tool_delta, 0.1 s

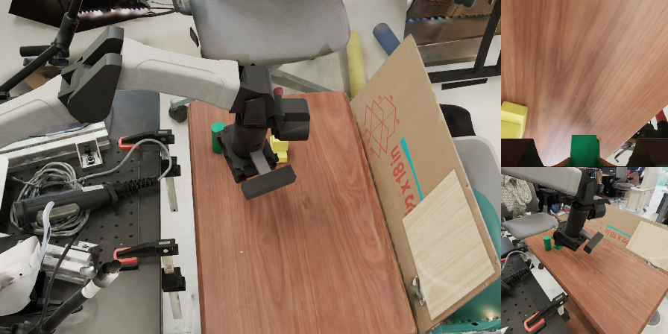R -30 947 912, -9 94 32, -91 5 -41, 26. Camera 1009, 0 74 67, 100 0 0

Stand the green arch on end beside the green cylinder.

R496505516498499501474
